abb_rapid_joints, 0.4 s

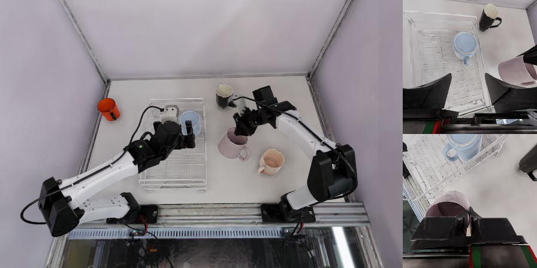R joints 19 85 66 -40 -34 -29, 295 -119 165, 23 66 -72, 87 -47 -16, 5. L joints -50 64 49 -22 -28 -33, 258 100 203, 81 -23 -53, -14 -97 20, 88. Camera -180 -4 953, 51 3 -86, 0 -100 -4
T_ROB_R: MoveAbsJ [19.3,85.2,65.9,-39.8,-33.5,-29.2], vmax, fine, tool0;
T_ROB_R: g_MoveTo 4.6;
T_ROB_L: MoveAbsJ [-49.5,64.3,48.8,-22.0,-27.8,-32.9], vmax, fine, tool0;
T_ROB_L: g_MoveTo 87.9;

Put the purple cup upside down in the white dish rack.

T_ROB_R: MoveAbsJ [16.8,85.2,61.6,-14.8,-49.2,-2.8], vmax, fine, tool0;
T_ROB_R: g_MoveTo 0.0;
T_ROB_L: MoveAbsJ [-47.0,57.0,51.1,-19.3,-18.7,-49.3], vmax, fine, tool0;
T_ROB_L: g_MoveTo 88.2;
